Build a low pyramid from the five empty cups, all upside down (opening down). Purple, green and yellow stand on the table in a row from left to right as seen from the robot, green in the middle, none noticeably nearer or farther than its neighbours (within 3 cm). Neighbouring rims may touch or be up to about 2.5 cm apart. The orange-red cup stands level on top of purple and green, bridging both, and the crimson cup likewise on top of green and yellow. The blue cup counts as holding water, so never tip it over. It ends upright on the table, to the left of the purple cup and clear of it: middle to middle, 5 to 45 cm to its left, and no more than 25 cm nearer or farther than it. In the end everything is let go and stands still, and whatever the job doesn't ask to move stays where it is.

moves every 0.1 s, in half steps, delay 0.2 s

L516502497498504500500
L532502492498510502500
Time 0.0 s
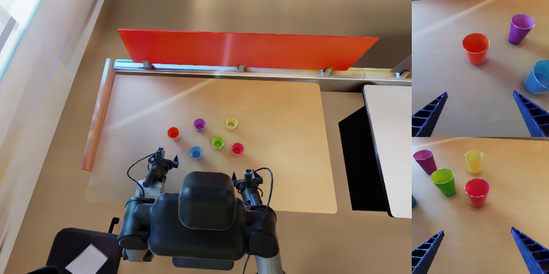C571 R554798304492557582599497512103e564736184 L445804329515561578598499482104e428757212

L569504488494520502500e467502518
L595508482490528505500e458506531
L613510483492536504500
L617512485492536504500
L600520492490530505500
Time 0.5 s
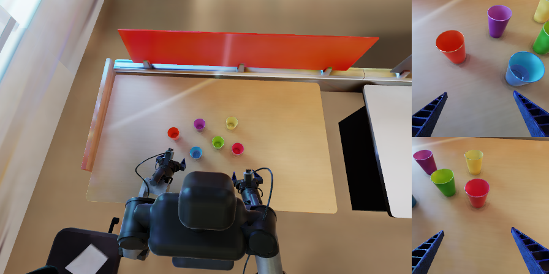C571 R554798304492557582599497512103e564736184 L462806326527566570593500464104e424758217

L584522501492524502500e486518567
L553520507496518502500e473510558
L527518508498512504500
L510510505
L506504500e493500510
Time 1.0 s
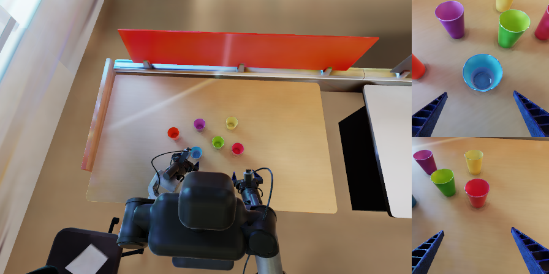C571 R554798304492557582599497512103e564736184 L479810326537570561585500447104e422762228

Le492500506
hold
hold
hold
L511522517
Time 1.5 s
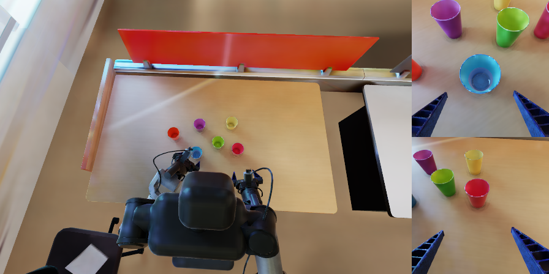C571 R554798304492557582599497512103e564736184 L480811326538571560584500446104e421762231

L524542535
L528548538
L524544535e503506550
L515530521500502500483e488502541
L505516512500502502483
L502506504498500500460
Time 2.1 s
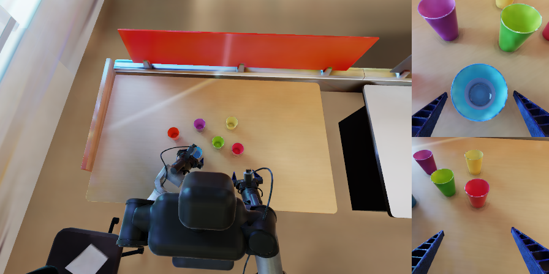C571 R554798304492557582599497512103e564736184 L486820334538570560584501446097e424764239

L502502502500500500468
R489502513496496500500 L498484494500500500460
R480504527494494498500 L491468489500500500460e472492504
R456502561490486497500 L464448462500500498460e444480475
R437508584484480495500e535600624 L440438435500500500460
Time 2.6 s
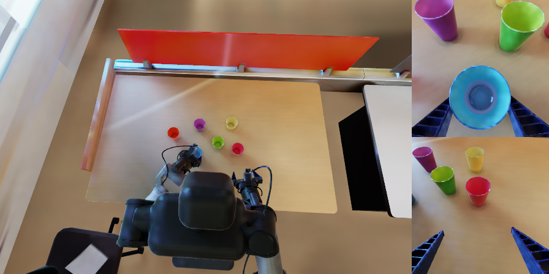C571 R552799306490559580599497514103e566741191 L485819334538571559584500446072e420762238

R426506603482476495500e538602664 L423450414
R424512603480474493500 L416462407
R422514605480474495500 L410486401
R424518603480476495500 L410502403
R439522588482480495500e501506656 L427530420
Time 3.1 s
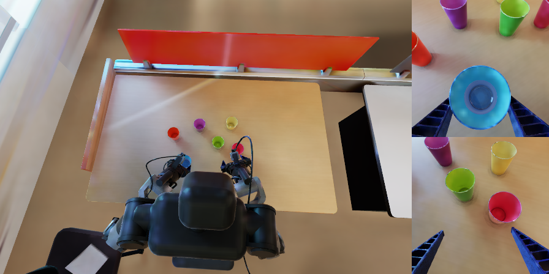C571 R534804329479574564594497534103e570759224 L466808313538571560584501446072e404751222

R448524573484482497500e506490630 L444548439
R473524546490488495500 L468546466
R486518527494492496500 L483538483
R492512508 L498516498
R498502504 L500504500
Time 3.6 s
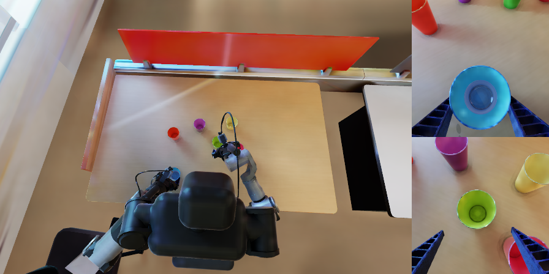C571 R523809344474582551588499547103e569761253 L454817300537571560584501446072e396738210

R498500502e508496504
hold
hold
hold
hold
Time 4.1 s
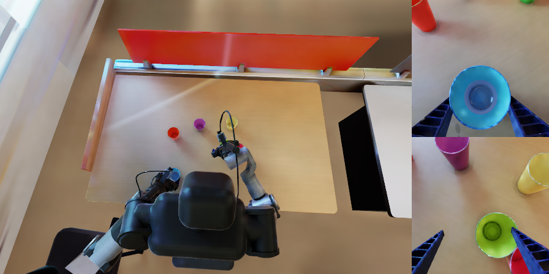C571 R523809345473582551588499547103e570760255 L454818300537571559584501446073e397738210

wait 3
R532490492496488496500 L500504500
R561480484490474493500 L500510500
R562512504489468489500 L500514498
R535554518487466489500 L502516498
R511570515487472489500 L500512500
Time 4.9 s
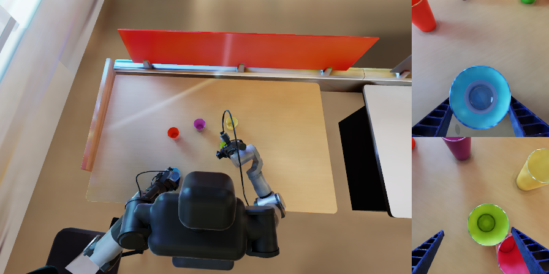C571 R530808342470585543581499559103e576758258 L454819300538571560584500446073e397738210

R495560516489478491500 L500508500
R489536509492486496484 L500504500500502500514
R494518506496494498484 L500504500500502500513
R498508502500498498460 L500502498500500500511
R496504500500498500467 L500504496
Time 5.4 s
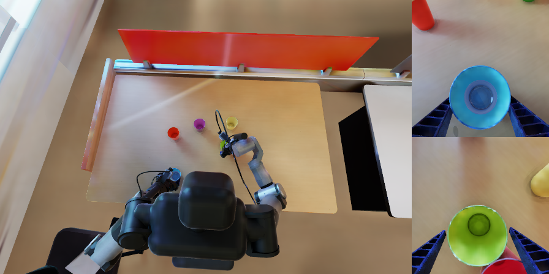C571 R531821346469591529567500574089e576754267 L454820301538571560584500446083e397739210

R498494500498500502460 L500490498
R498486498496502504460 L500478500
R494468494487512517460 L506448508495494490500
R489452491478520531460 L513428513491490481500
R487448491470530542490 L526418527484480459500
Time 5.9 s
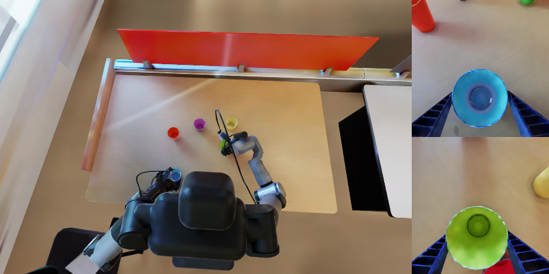C571 R530820345466590526568505573075e576753268 L455817300539571559585498447084e396738211

R487450485465534550490 L534422534476470441500
R481452479461536554490 L543426544474464435500
R481456477459536553490 L549434545472462434500
R476460473459534553490 L559444547472462432500
R476460473461536554490 L563454546472462430500
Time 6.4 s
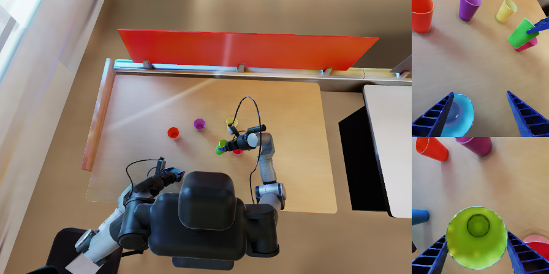C571 R524805340432572513570559540075e576753269 L466797308557559557580443478084e392737216

R476462469461536554490 L571462540470462430500
R476464469459534553490 L574468536468464430500
R474464469459534553490e493522448 L580476529470466432500
R474464469461536554490e492524434 L582482523472466438500e605554474
R480476469467530544490 L575490512477474451500e599540472
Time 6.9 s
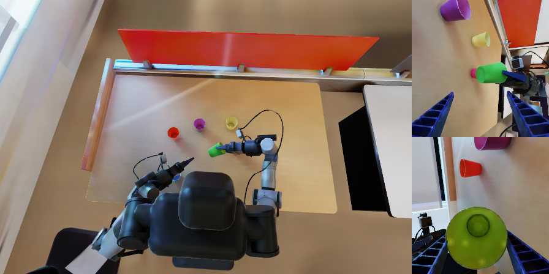C571 R516793333409537519536593493075e573758261 L485786318567535565529406520084e404748216

R480476475472524538490 L564496504484480463500
R487480487481516525490 L540502502491488479500
R491490490489510515490 L526504498493494490500
R498494496496506508490e509500483 L510502499
Re513498491 L506502498e496500502
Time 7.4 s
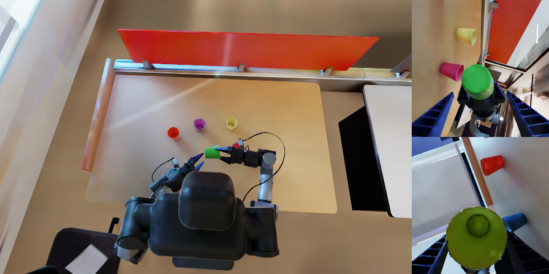C571 R512787328406515531504595468075e569762249 L499785320565524572498406534084e421756213

R500504496 Le488500507
hold
hold
hold
hold
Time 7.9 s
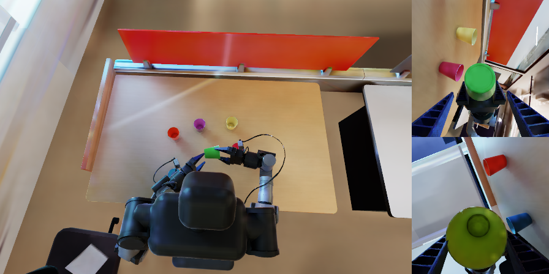C571 R512787328406514533502595467075e570762248 L500785319565525572497406535084e423756213

L513506515
L526510533
L532510536
Re518494499 L528512534e514520539
Re520494499 L517508521500500500492e498512532
L511502509502502500492
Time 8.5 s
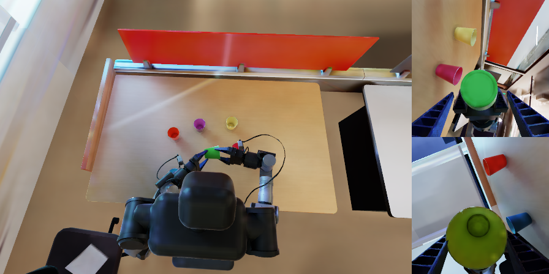C571 R512787328406513533502595468075e570762248 L505787325565525572497406535084e427759217

L504502504500502500464
L502502502500500500468
R502500500500500500508 L502502500500500500481
L500500500500500500486
R514500499500500500519e524492501 L494500500500500500460e479498509
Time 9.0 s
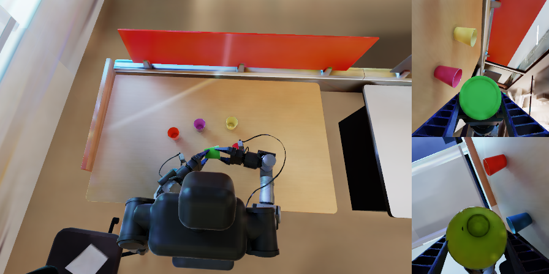C571 R512787328406514532502595468075e573761247 L507788327565524572498406534059e425761222

R526500498500500500519e528490500 L488500501500500502460e469496512
R551506511503500488521 L478506499509510517460
R570504524509502481511 L472510500518520529490
R575506552524504461506 L480526499529532548490
R566514564531504444500 L496538496536540562490
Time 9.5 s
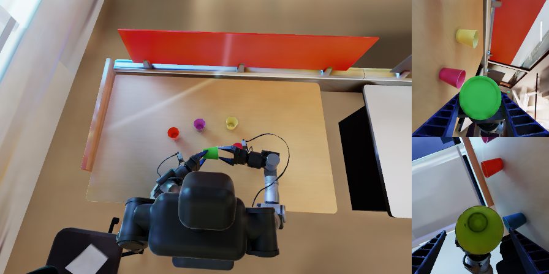C571 R521787330408519533509595471101e579758249 L502790327567528569510405529059e418760226

R553508577538504436500 L510542493538544568490
R543514580538504434500 L514542495538544568490
R533516582540502433500 L518538497538546568490
R529518582540502433500 L518538497538546568490
R523524581538502434500 L516538497538544568490e521510551
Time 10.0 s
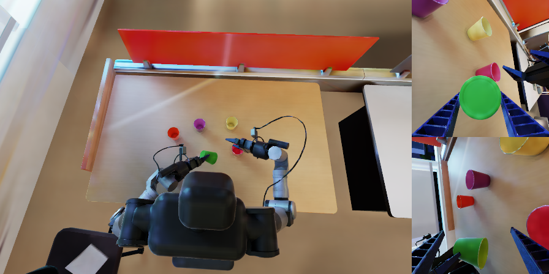C571 R535793347428551547556583495102e586754252 L502800326568547556563423488059e410759239

R517528581538502434500 L516540495536544568490e529512548
R511536576538502436500 L518538495532540560490
R506544570536502438500 L514540497531536554490
R501550550531502446500 L510538495522528539490
R498552534525502454500 L508534494514518527490
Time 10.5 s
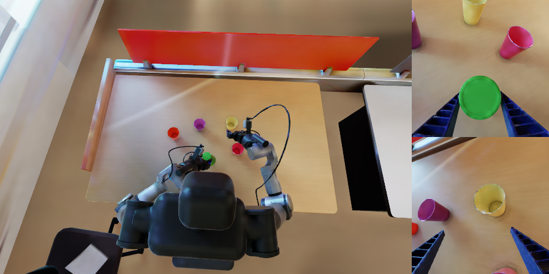C571 R544804371473563573596526514102e580756257 L505812326552568552578488439059e415761253

R497544514514502471500 L500524498507508514490
R496532500507502484500 L504514496
R502514500504502492500 L500506500
R498508498
hold
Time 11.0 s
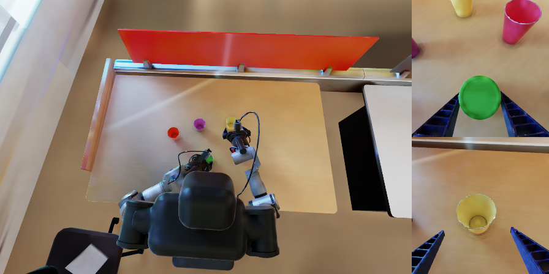C571 R544811375489557581599499514102e569760257 L505817325548571552574500433059e418762256

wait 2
R495518524 L502508500
R491534551 L502516502
R493538556 L502516500
R495536550 L502512500
R498526532500500500485e499482542 L502508500
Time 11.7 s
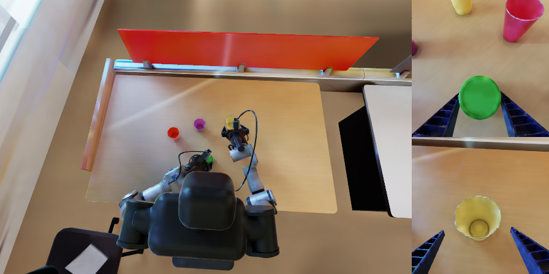C571 R543816382489557581599499514102e567759262 L506819326548571552574500432059e418762255

R499514516500500500485e508486526 L502506498
R502506506500498498460 L502502498500500500516
R500502502500498500468 L502502498500500500516
R500490498500500502460 L500494500500500500513
R500478496498502504460 L502484498
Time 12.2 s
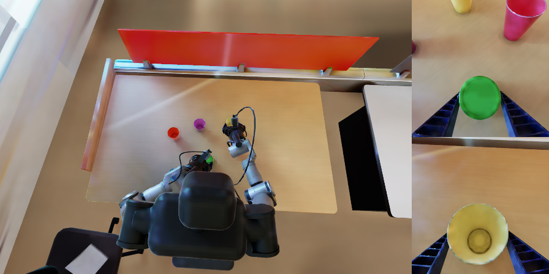C571 R542821388489557581599500514072e566757269 L506820326548571552574500432072e418762256

R491456479498508526460 L502462502491496490500
R484440463495516544460 L500446508485490481500
R481438447492522561490 L499434520474476462500
R474438441492524573490e534512436 L501434520461468444500
R478446435490524575490e528512426 L496436528454464437508
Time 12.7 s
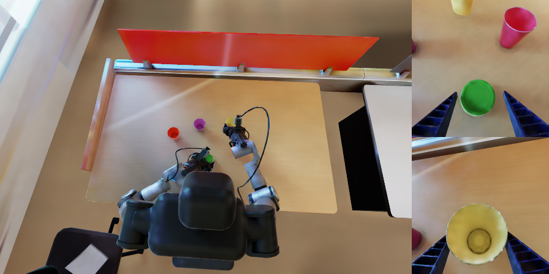C571 R538810380480556580595530503072e570758261 L507811325555569547577480440073e416761256

R474448433492524573490 L494440532450462435508
R474450433490526575490 L494444536450462435512e497502484
R472454432490526575490 L494448540450462435508e507508480
R476456431490526575490 L497452542448460435500
R474458427490526575490e490498408 L497456546448460437500
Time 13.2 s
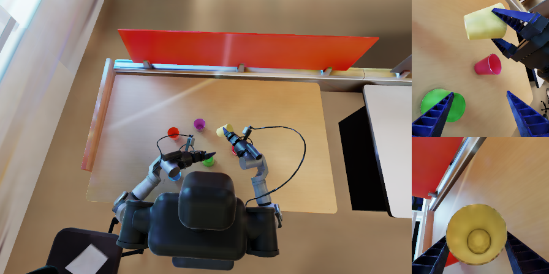C571 R531798365465545582558579481072e572761244 L509796331576550541561423482085e412759255

R480466437492522563490e497492420 L498464540457466444500
R477474445493516553490 L496472536463472452500
R486482465494512536490 L497484524474482467500
R489488477497508522490 L497492518485488481500
R495490490501504510490e511494487 L498496508493494490500
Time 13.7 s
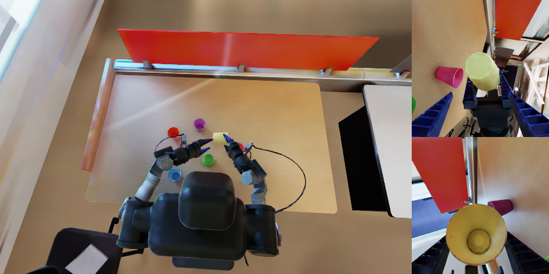C571 R525789349459529587499595468072e569761225 L509785341583526549512405530087e418762251

R498498494e516496497 L498498504
hold
R496496500
hold
hold
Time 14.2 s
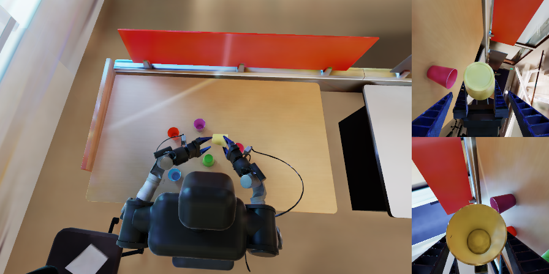C571 R525788348460528587495595468072e570760222 L509785342583524550507406533087e420763250

hold
hold
L517506511
L533512524
L542514526
L539514522
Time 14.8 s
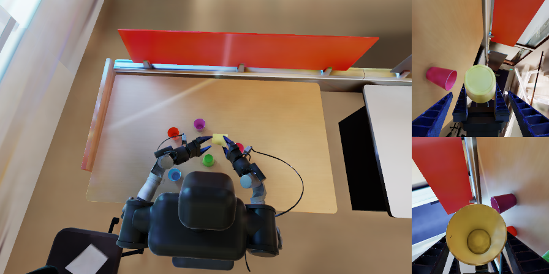C571 R525788348460527587495595468072e570760222 L511786344583524551507406534087e421763252

Re516496503 L525510513500500502489e500494530
Re518496505 L514504507500500502489e487492523
L504504502500502502462
L504502498500502500467
R502500500498500500514 L500502498500500500480
